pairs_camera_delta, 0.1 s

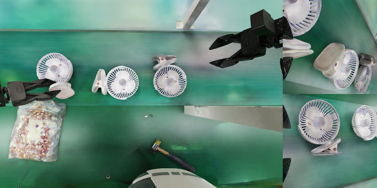R 267 -146 608, -57 9 81, 3 -99 13, 51. L -363 -27 690, 77 -19 61, 42 87 -25, 29. Camera 782, 3 -7 -100

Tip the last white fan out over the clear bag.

R: position x=+0 y=+0 z=+0 grip=+1 | L: position x=+4 y=-5 z=-30 rotation rx=-0.2 ry=+0.0 rz=-0.1 grip=-29
